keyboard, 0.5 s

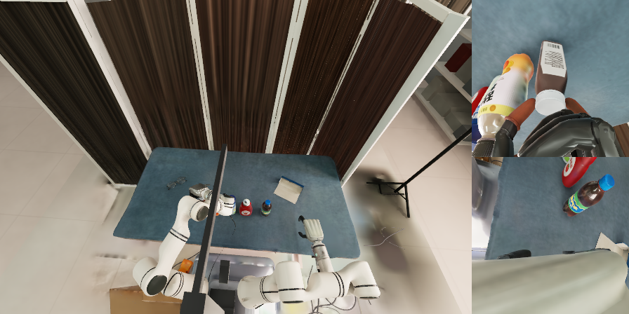R 346 1098 396, -47 80 37, 3 -40 91, 53, tips -4 96 122, -14 138 139, -22 88 97, -31 92 71, -55 89 70. L -195 1105 576, 23 94 25, -74 0 67, 37, tips 23 90 121, 44 126 143, 43 80 90, 57 86 78, 70 89 63. Camera 1264, 0 78 62, 100 0 0

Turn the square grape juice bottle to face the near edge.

R> z5 L> d1 r10 x37
